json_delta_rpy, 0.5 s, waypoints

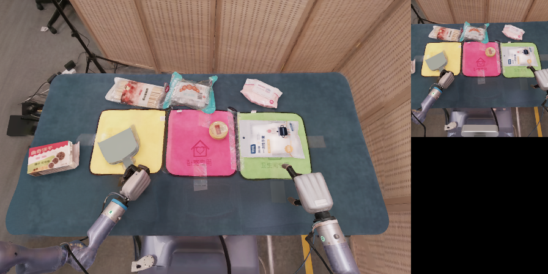R 339 -295 143, 24 56 -79, 87 25 43, 97, tips -44 65 134, -52 153 134, -59 80 103, -62 71 73, -74 69 56. L 395 253 17, 57 40 -72, 57 -82 1, 50, tips 2 80 131, 18 124 150, 30 78 108, 41 74 87, 54 72 71. Camera 224 -23 829, 36 0 -93, 2 -100 1

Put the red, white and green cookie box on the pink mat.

{"right": {"position": {"x": 0.1, "y": -0.1, "z": 0.0}, "grip": 1.00, "thumb": {"thumb_x": 0.0, "thumb_y": 0.4, "thumb_z": -0.1}, "index": {"index_x": -0.1, "index_y": -0.4, "index_z": 0.1}}, "left": {"position": {"x": -4.4, "y": 10.7, "z": 44.8}, "rotation": {"roll": -2.6, "pitch": 2.0, "yaw": 4.5}, "grip": 0.59, "thumb": {"thumb_x": 0.0, "thumb_y": -0.1, "thumb_z": 0.1}, "index": {"index_x": -0.1, "index_y": 0.7, "index_z": 0.1}}}
